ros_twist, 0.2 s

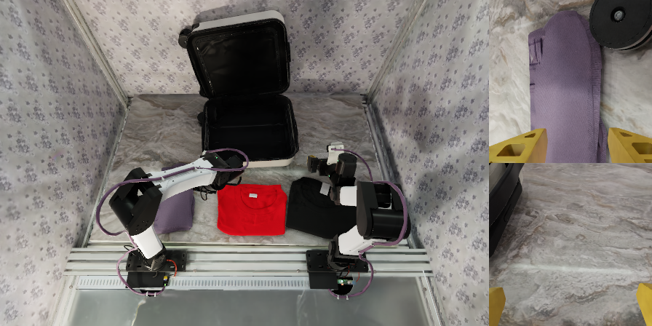R 376 -306 71, 88 9 -46, 9 -100 -2, 93. L 253 184 97, 35 54 -77, 5 -83 -56, 39. Camera -168 -11 963, 50 2 -86, 1 -100 -2

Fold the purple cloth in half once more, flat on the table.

right_twist: {linear: {x: 0.000, y: 0.000, z: 0.000}, angular: {x: 0.00, y: 0.00, z: 0.00}}
right_gripper: {position: 0.093}
left_twist: {linear: {x: 0.000, y: -0.002, z: 0.164}, angular: {x: 0.00, y: 0.01, z: -0.01}}
left_gripper: {position: 0.040}
